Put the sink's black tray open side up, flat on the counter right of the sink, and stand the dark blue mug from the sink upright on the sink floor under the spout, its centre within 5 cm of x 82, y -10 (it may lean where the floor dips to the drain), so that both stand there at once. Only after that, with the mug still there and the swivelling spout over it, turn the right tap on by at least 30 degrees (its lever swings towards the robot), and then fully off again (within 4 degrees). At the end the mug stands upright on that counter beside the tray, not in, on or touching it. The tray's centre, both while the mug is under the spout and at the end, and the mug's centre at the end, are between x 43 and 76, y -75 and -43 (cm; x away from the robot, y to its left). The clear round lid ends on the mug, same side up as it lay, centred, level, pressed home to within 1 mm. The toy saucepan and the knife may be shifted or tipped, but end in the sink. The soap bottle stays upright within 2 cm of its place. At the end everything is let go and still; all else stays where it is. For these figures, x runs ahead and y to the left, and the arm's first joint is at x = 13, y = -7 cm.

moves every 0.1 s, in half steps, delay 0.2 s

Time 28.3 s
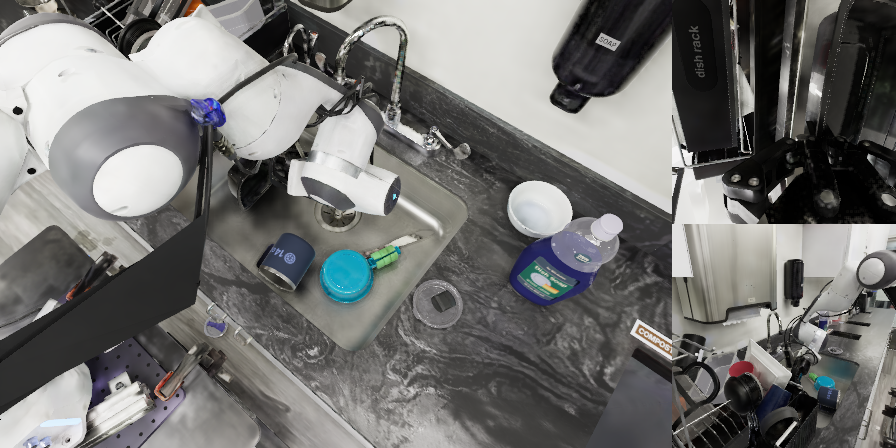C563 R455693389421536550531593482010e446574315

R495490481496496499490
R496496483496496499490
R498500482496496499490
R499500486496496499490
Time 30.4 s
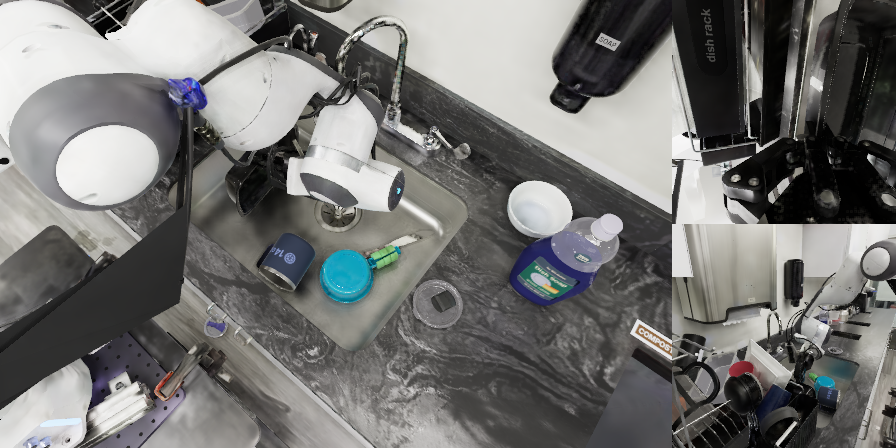C563 R456686380421542545537591481010e443564312

R553388382510472450490
R570396375511470444490
R582404376512468439490
R592416374513464435490
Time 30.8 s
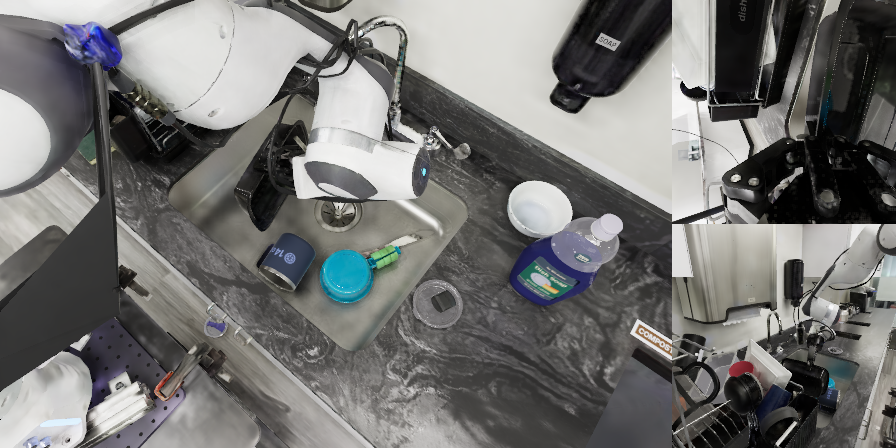C563 R464671365425555537554583487010e438549305

R598424372512462431490
R602436373512460431490
R603446375512460431490
R605458375514458431490
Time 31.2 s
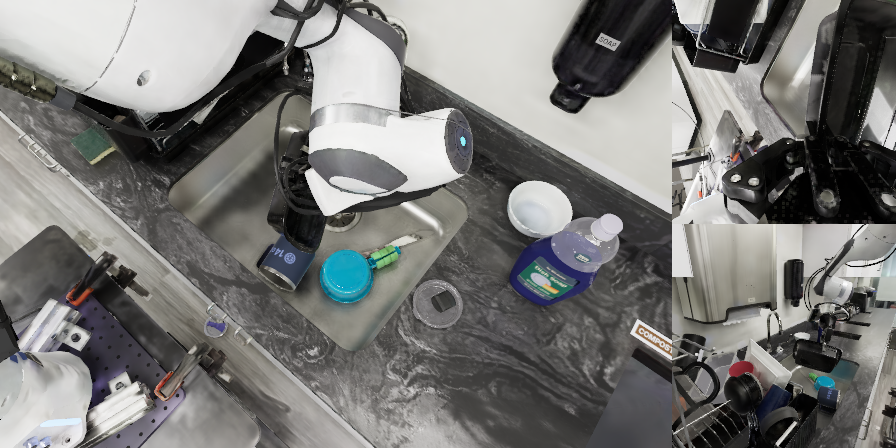C563 R482656342442577526581559503010e428534294

R605468375512456431490
R610476371511456429490
R614482371511454429490
R617488368512456431490
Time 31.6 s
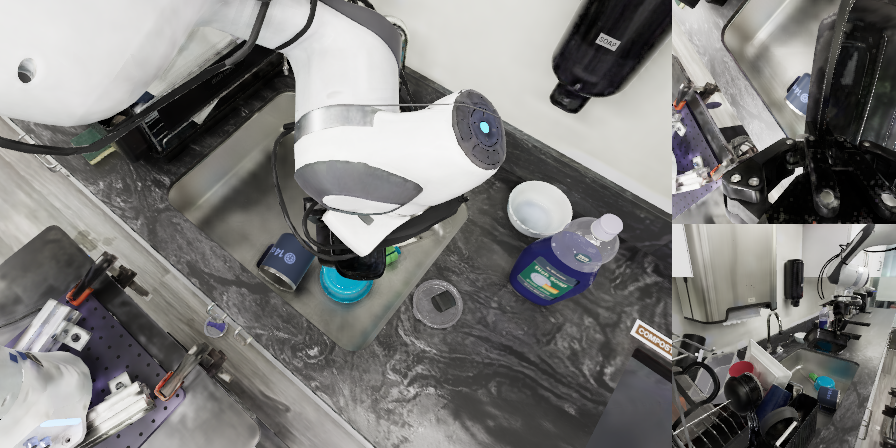C563 R500650321467593520593528522010e421527285

R621494367510456434490
R624504368507458438490
R627510371506462443490
R633522380507466447490
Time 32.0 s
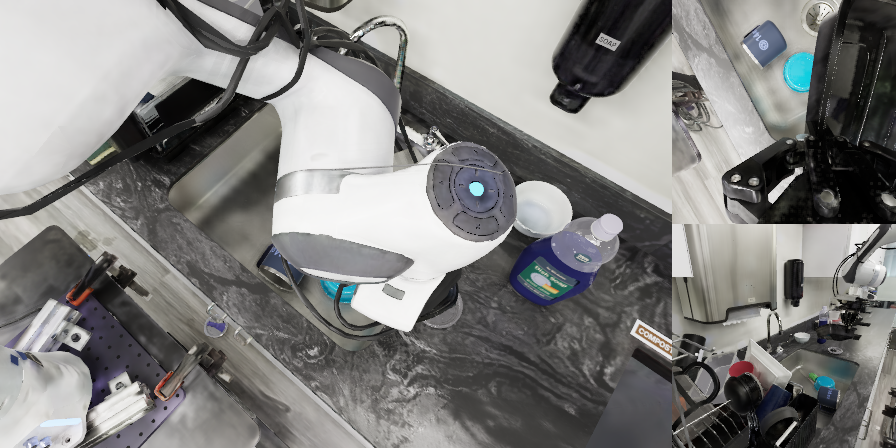C563 R518649300496598520591496542010e419524278

R642534382506468451490
R650550384503470454490
R660560388502472458490
R669568392500474461490
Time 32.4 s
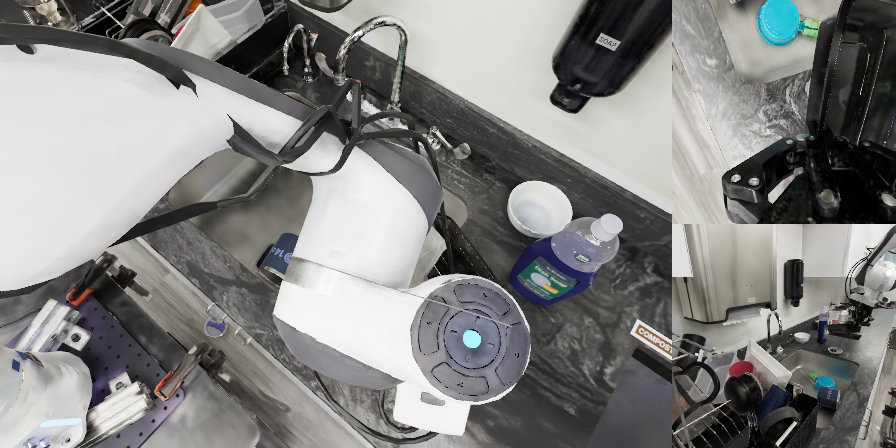C563 R535651280516595525580473554010e425527274

R673572393500476461490
R665588401501480465490
R655600410500482469490
R631624430500488477490
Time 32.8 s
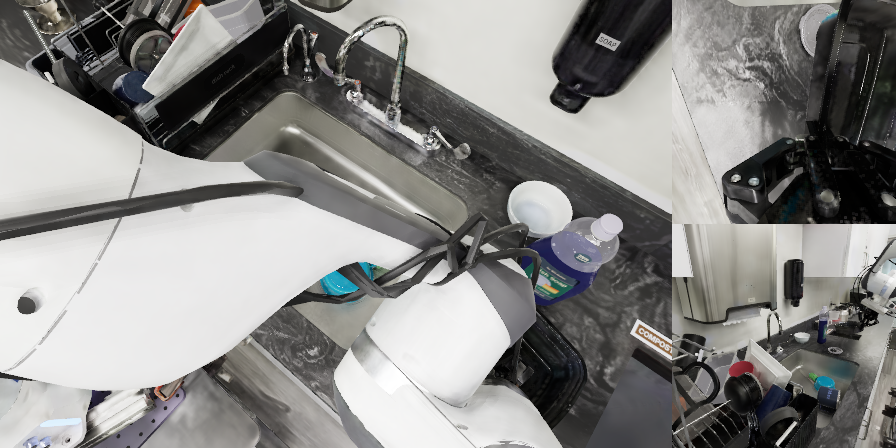C563 R554659263529591529568459561010e439536271

R611642450500492485490
R582636475500494490490
R564622490500496490490
R549582500500498490490
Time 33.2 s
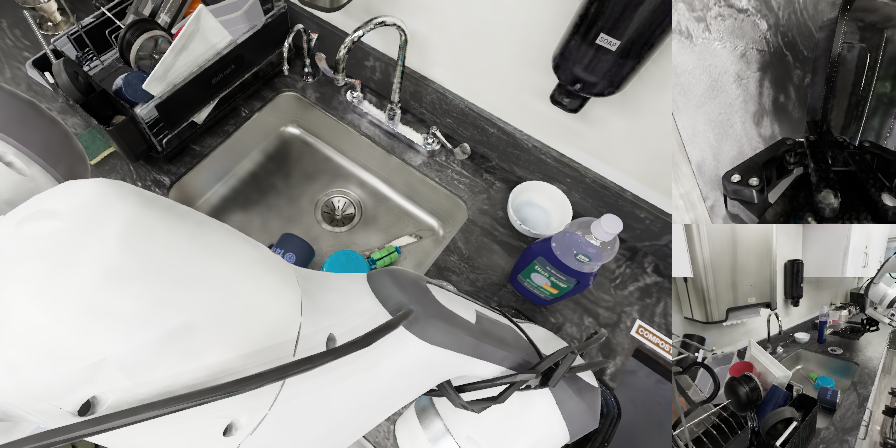C563 R565675252533590530563456564010e452550266

R541546500501500489490
R537520499501500489490
R532508496501500489490
R528506495502500491490
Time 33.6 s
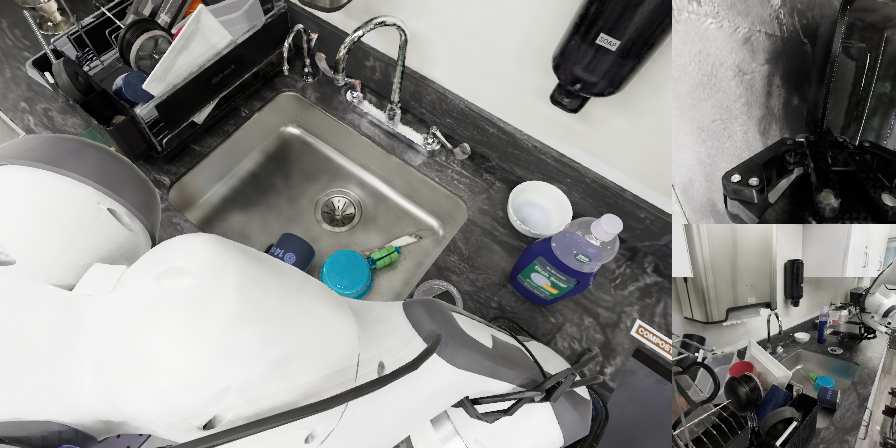C563 R568684253533590530562456565010e458558265

R524510496502500491490
R517514496500500494490
R512514497
R506510500
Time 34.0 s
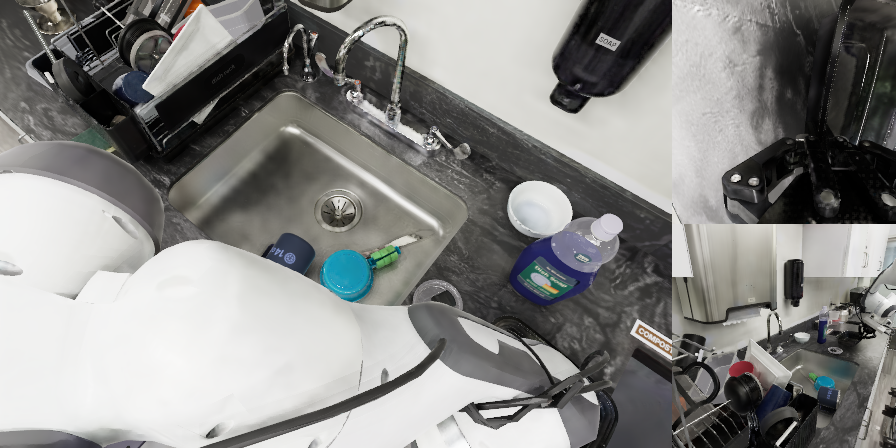C563 R571684252536588531561453564010e458559264

R505504503
hold
R500496502
R498496500
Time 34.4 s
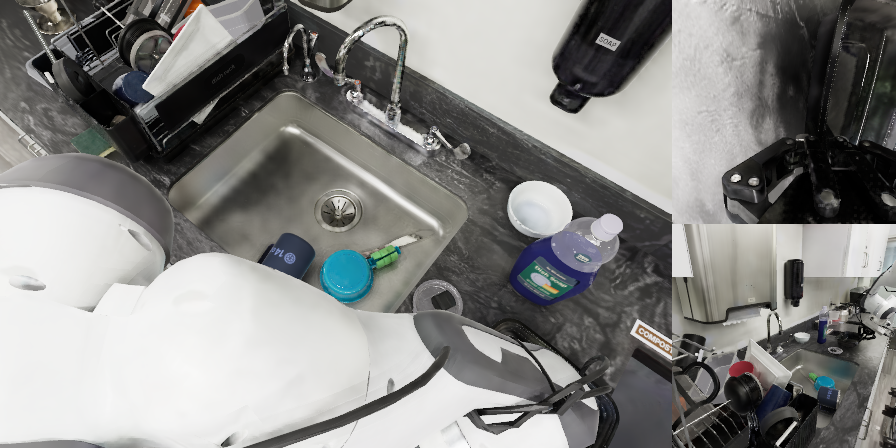C563 R572686252536588531560453564010e459561263

R496498499
R496498499
R496498499
R496498499
R496498499
R496498499
R496510499
R496520499
R496520499
R496518499
R498512500500498500525
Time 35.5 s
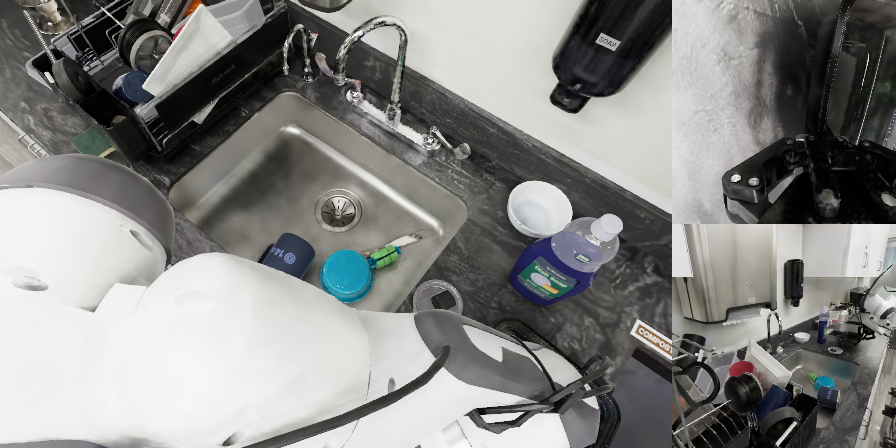C563 R572686252536588531561453564010e459561263

R500506500500498500525
R490472492500498498525
R479440483500498498515
R467410473500500500505
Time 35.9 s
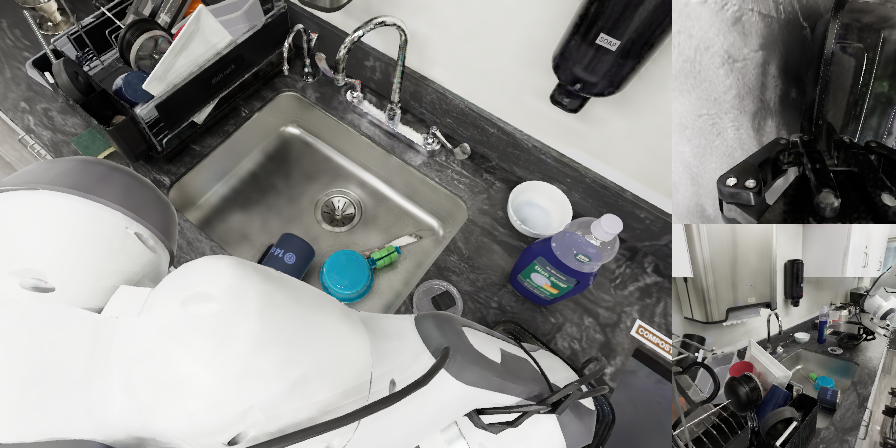C563 R572687252536588530560453564029e459560263

R453388470
R414400519494474501510
R376422574486448503510
R348446616478430503518
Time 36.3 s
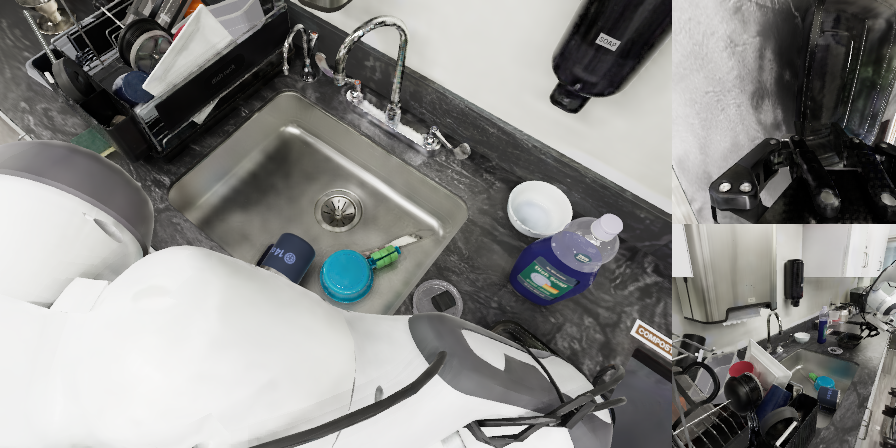C563 R571675248539587529558452565036e454553264

R333458641474422504510
R330466645473420500518
R332468637472422497510
R334478626474424494515
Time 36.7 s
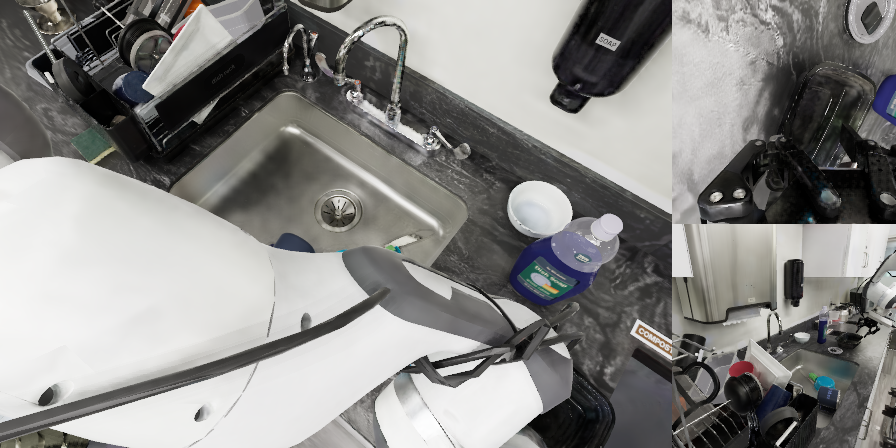C563 R554669266528590532530460586056e445541268

R334486620473424492507
R337500615476426487509
R339510614478428485500
R343522613479430483506
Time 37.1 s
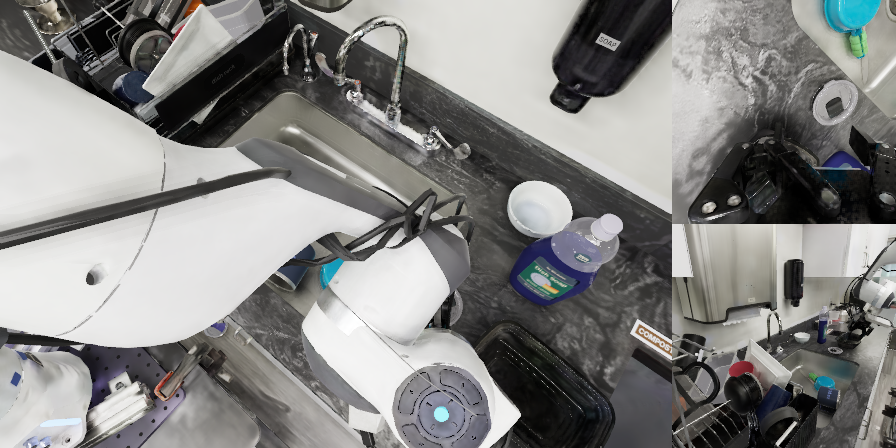C563 R533668287520593531494470595072e434532273

R347528614483432482500
R352532615485434481506
R355536614486434479500
R361536613486434479506
